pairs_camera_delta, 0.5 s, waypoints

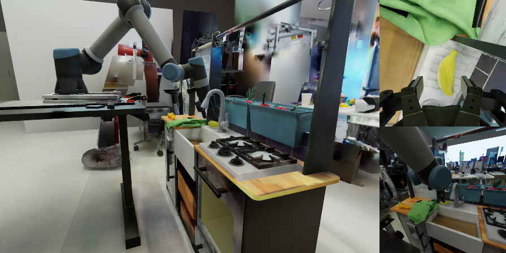R 104 -70 1105, 25 92 30, 72 -38 57, 54. Camera 262, 0 -97 -23

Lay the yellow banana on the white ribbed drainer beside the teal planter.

position x=-46 y=-54 z=-31 rotation rx=+1.5 ry=+5.3 rz=-7.1 grip=-1
